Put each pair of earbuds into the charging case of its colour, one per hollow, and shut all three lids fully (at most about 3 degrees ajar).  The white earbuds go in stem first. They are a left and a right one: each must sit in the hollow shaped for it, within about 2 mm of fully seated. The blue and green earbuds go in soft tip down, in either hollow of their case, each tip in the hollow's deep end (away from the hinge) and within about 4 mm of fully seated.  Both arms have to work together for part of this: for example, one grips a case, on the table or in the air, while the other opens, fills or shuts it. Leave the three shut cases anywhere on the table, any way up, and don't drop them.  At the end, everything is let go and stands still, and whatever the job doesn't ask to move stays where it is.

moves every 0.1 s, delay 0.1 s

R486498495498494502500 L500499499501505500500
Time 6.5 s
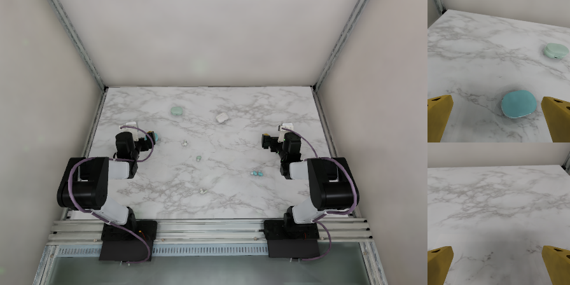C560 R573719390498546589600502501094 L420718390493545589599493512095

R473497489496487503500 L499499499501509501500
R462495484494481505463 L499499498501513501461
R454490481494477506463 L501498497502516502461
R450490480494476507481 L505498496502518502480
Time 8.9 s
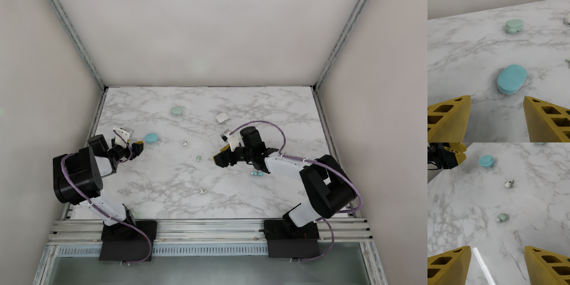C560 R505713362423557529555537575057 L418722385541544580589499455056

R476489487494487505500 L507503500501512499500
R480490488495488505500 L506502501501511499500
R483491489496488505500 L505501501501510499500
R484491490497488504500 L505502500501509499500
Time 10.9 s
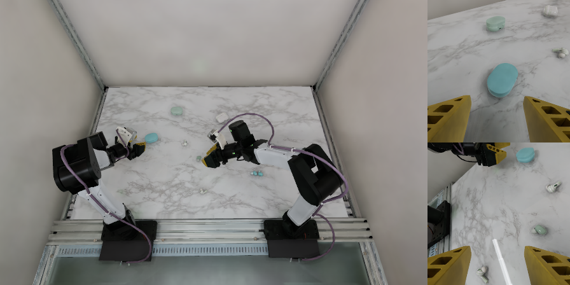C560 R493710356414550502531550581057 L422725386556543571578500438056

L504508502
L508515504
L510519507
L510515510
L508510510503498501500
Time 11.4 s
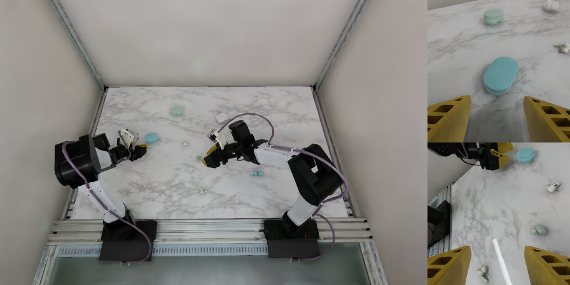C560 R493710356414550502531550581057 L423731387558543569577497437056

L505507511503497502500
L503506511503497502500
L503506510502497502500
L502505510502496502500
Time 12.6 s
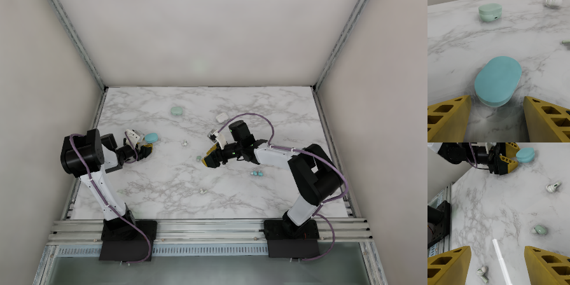C560 R493710356414550502531550581057 L427736390559541569577499436055

L500501505501497502494
L500501505500497502500
L499501504500497502500
L499501502
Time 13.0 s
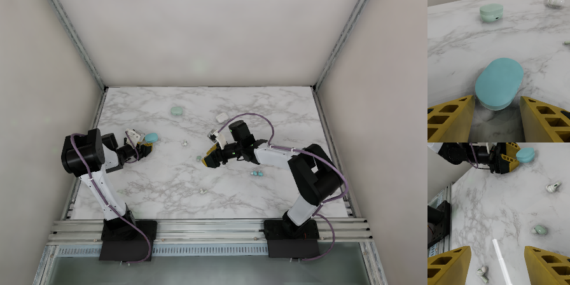C560 R493710356414550502531550581057 L427736391558542570577500437048

hold
hold
L500501498500500500495
L501501498500500500495
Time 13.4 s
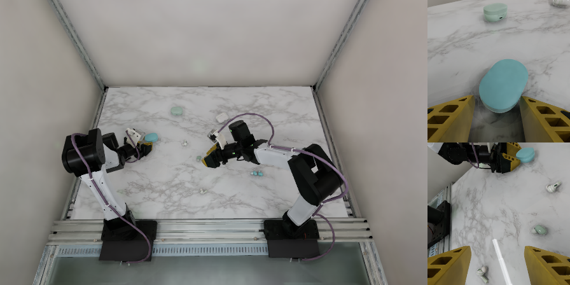C560 R493710356414550502531550581057 L427736392556542572579501438047

L501501498500500500492
L501501498500501499494
L501501498
L501501498
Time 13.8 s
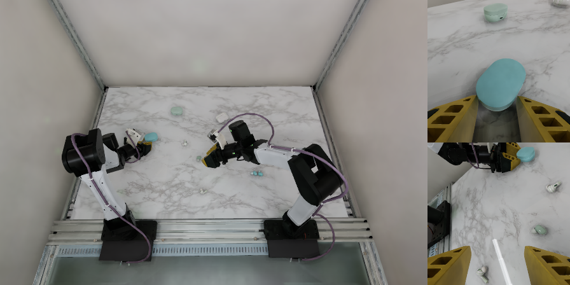C560 R493710356414550502531550581057 L427736392555542572579501439041

L501501498
L501501498500501499495
L501501498500501499506
L502501498
L502501498
L502501498
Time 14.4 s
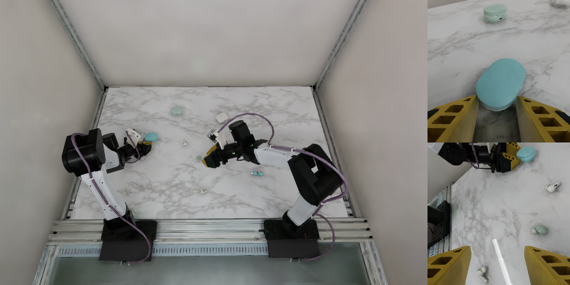C560 R493710356414550502531550581057 L427736392556542572579501438040

L501501498
L501501498
L501501499
L501501499
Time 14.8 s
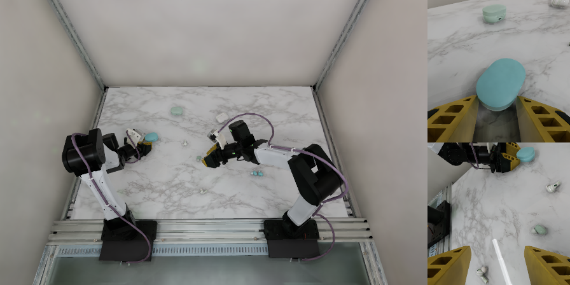C560 R493710356414551502531550581057 L427736392556541572578501438040

hold
R500500502 L501495499
R500500504 L501489499
R500501505 L505484496494506499500
R499501505 L508479493490511498500
R498501505 L520475488487516497500
R498502505 L530472484488519497500
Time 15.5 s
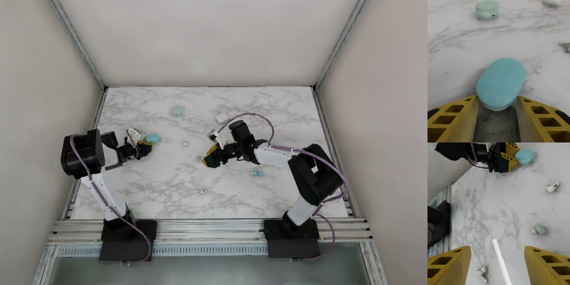C560 R493710356414551502531550581057 L428735390560545567576495435040

R498502505 L528477483491516497500
R499503505 L533478479492516497500
R498502505 L535478477492515497500
R498502506500499500500 L536474479493515497500
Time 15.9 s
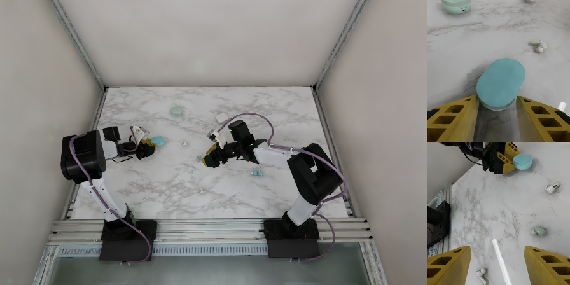C560 R492710357414551502531550581057 L437733384571552548564482426040

R498502505 L539470481495515497500
R498503505 L539470482496514497500
R499504503 L539471481495513497500
R499504503 L539471481495513497500
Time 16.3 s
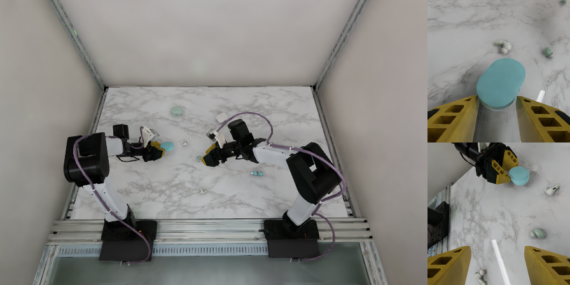C560 R492710357414550502531550581057 L449730376578554532553472420040

R499503504 L538471481495513496500
R499502504499498500500 L538471482495512496500
R499502505 L539471481494513495500
R499503504 L538471481494512495500
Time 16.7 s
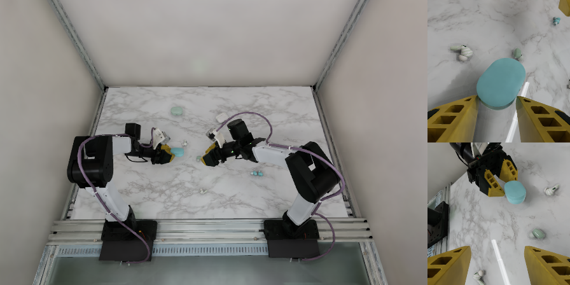C560 R491710358414550502531549581057 L461728368582555516540464416040

R501505502 L535472484494511495500
R501505501 L524474489496507495500
R501505501 L520475492498505496500
R501504501 L518476494499503496500
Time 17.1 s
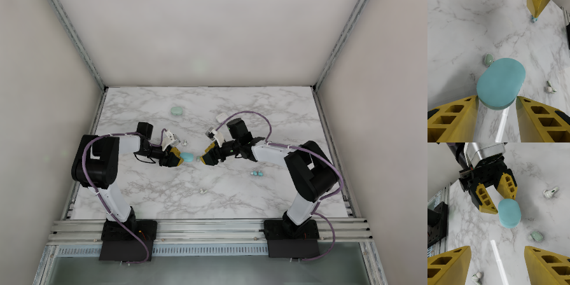C560 R491710359414550502531549582057 L470726362584554502530457415040

R501504501 L520476495500503496500
R501503500 L518475496501502496500
R501502499 L515476498502502496500
R500501498 L513477498502501496500
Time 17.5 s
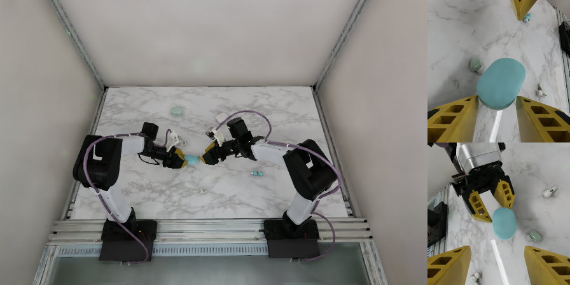C560 R491711360414551502530549582057 L474725359584554497527453416040

L512479499503501497500
R500501500 L512479499504501497500
L512479499504501496500
L510480500504501497500
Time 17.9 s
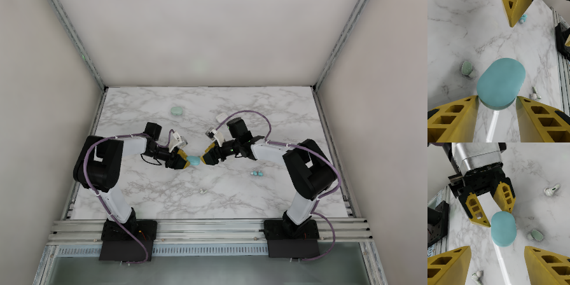C560 R491711359414551500529550581057 L478724357585553495526451417040

L508481502505501497500
L506481503505501497500
L504481504506500497500
L504481504506500497500
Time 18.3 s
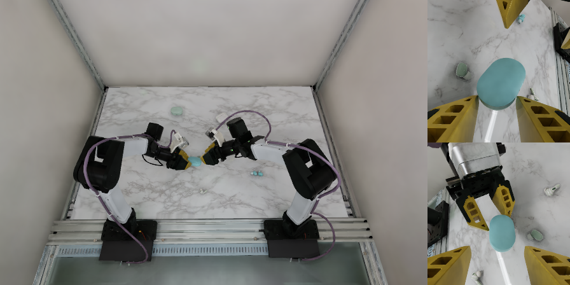C560 R491711359414551500530551581057 L479724357585553494525450417040

L504481504506500497500
L504484504505501497500
L503490502503501498500
L502496501
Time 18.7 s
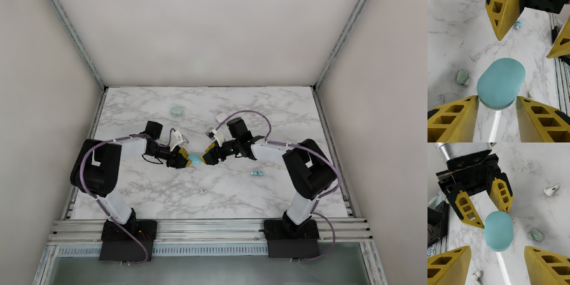C560 R491711359414551500530551581057 L479720357586552496525453415040

L501497502
L501497502
L500498502
L500498502
L500498502
L500498502
L500498502
L500499502
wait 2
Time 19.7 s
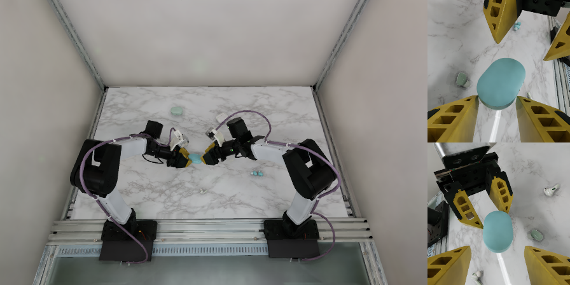C560 R491711359414551500530551581057 L480719358586551496524453415040

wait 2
R492501501503499501500
R487501501504499502500
R484501502505500502500
R484500502506500502500
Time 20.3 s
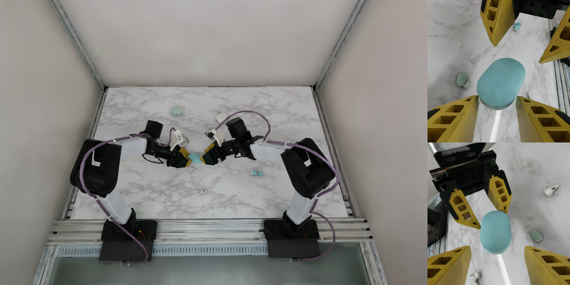C560 R490713360414551500529550581057 L480719358586551496524454415040

R484499503507501503500
R485499504506502503500
R487500504504502502500
R487501503503502501500
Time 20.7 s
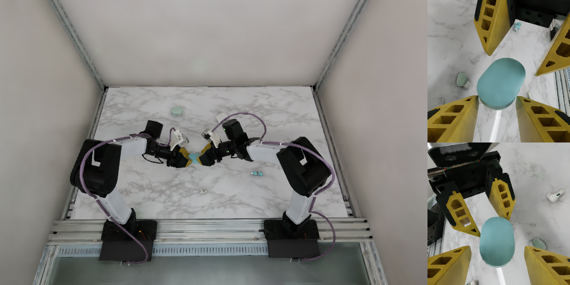C560 R487714360413549501528547584057 L480719358586551496524454415040

R490500503502502501500
R491498503502502501500
R491497503502502502500
R491497503502502502500
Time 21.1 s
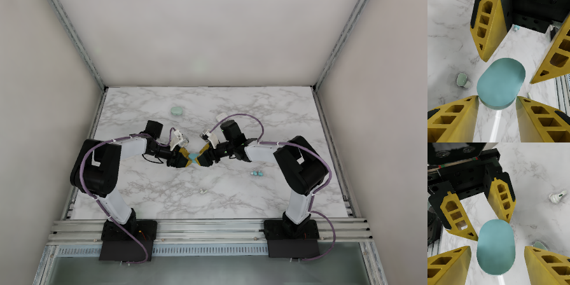C560 R485715360413550501528547584057 L480719358586551496524454415040

R492498502502502501500
R493498502502502501500
R494497502502502501500
R494497502502502501495
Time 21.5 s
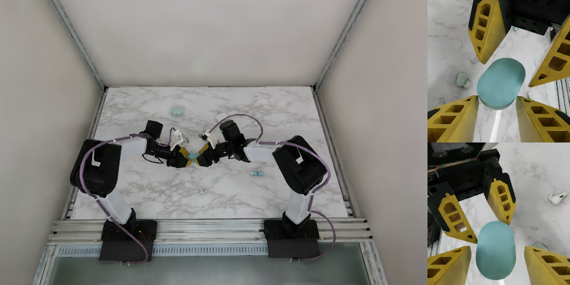C560 R484715360413550501528547584057 L480719358586551496524454415040

R494497502502502501495
R495497502502501501492
R497498502501501501492
R499499502501501501492
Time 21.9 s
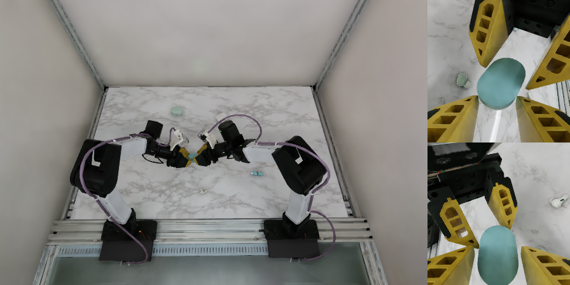C560 R483715360413549503528546584048 L480719358586551496524454415040

R500499501500500500492
R500500500500500500492
R501501499500500500492
R501501500500500500492
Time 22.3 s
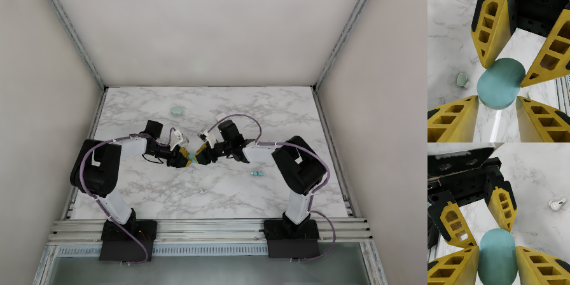C560 R483714361413548504528545584040 L480719358586551496524454415040

R501501500500500499495
R501501500500500500495
R501501500500500500506
hold
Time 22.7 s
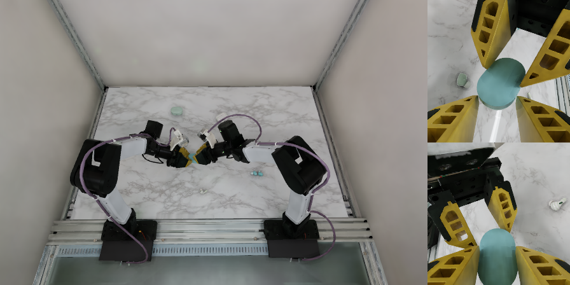C560 R483714361413548504528545584039 L480719358586551496524454415040

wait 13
R501501501496500501500 L500501500504500499500
R503501502492501502500 L501501499508499498500
R502500502486501503500 L501502499513499496500
R502499502482500504500 L501502499517498495500
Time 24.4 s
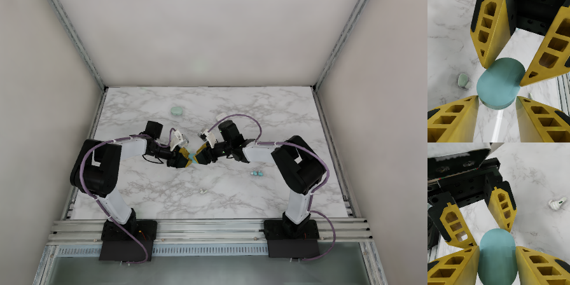C560 R483715361412548503528548583039 L480720358586550498523456413040

R502496504479501505500 L501500501520497494500
R502494506478501505500 L501498503522497494500
R502494507478502505500 L502496504522496494506
R502493507478502506500 L502496505522496494500
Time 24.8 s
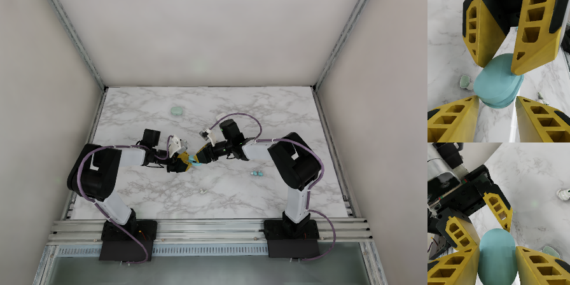C560 R483716360410544495526561575039 L480722356588546506523469408039

R503494507478502506500 L502495505522496494500
R502493508479502506500 L502495506522496493500
R502494509479502505500 L502495507523495493500
R502496509479502505500 L502497507523495493500
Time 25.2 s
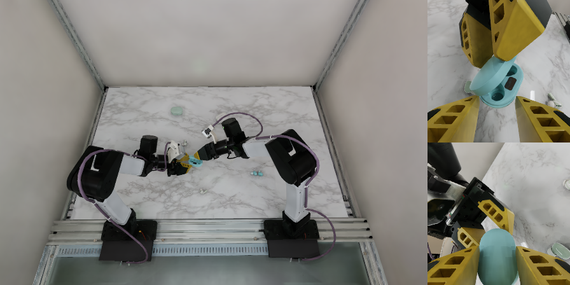C560 R483715361407535487521578559039 L480723356591538517523487404038

R502497509478502505500 L502497507523495494500
R502495509479502505500 L501496509524494494500
R502493509485501504514 L501493509519495496500
R501492507491501503513 L500491508514495497500
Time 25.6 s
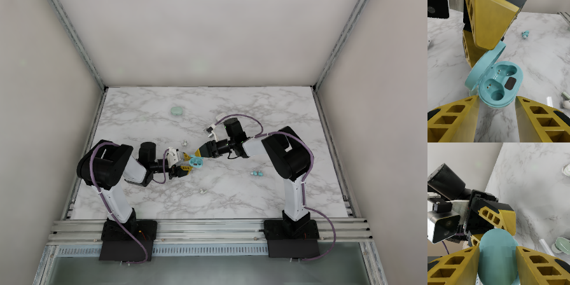C560 R484716362406528483519589541041 L480725356593529524524503403038

R500491505495500502508 L499490507509495498500
R498491502497499502500 L499495505505495499500
R499494502 L499497503503496499500
R499496502 L499499502501496499500
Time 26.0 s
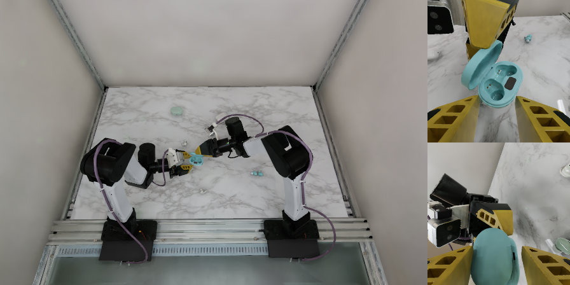C560 R484715364405525483517591537051 L481723358593524527525511404038

R500497501 L499500502501496500500
L499501502500497500500
R507498500 L498502503
R512497501 L498502502
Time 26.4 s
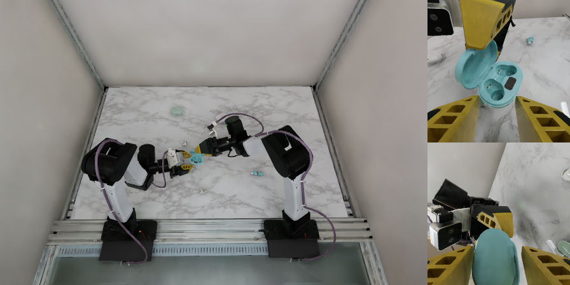C560 R484714364405524483517591537051 L481722358593523529527512405038

R511498501 L499502501
R511496500
R510493499
R510492499503498500500
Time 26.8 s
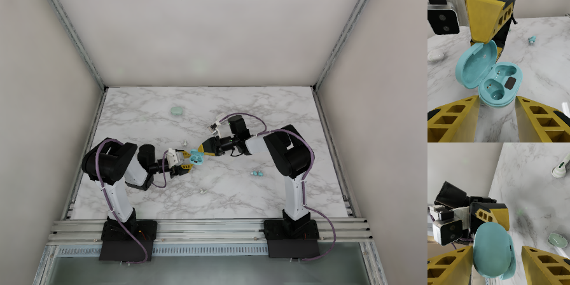C560 R487715365405524483518593533051 L481722358592523530528512405038

R511491499503499500500
R510489499503499501500
R510488498504499501500 L499501499500500500506
R510486498504499501500
